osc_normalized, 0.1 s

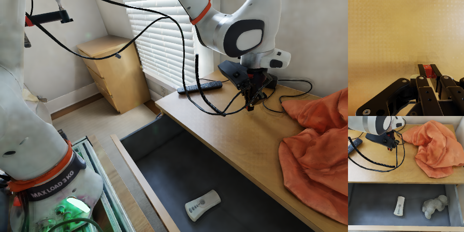R 609 -117 28, 2 1 -100, 44 90 2, 14. Camera 123 -396 432, 40 68 -61, 79 -60 -16

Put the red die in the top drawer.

[0.003, 0.000, 0.002, 0.003, -0.003, 0.000, 0.99]
